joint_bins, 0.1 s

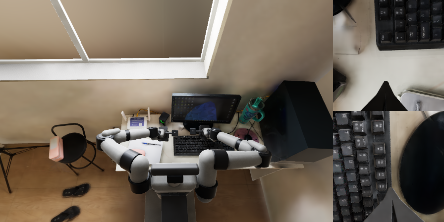R joints -48 76 -75 -123 2 31 -32, 361 -224 89, 23 17 -96, 97 -5 22, 0. L joints -60 45 -88 -117 21 40 -19, 348 20 94, 16 -36 -92, -98 5 -20, 0. Camera -145 36 1300, 51 -1 -86, -1 -100 0

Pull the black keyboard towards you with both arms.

128 132 129 133 125 123 127 0 131 120 132 133 129 130 129 0
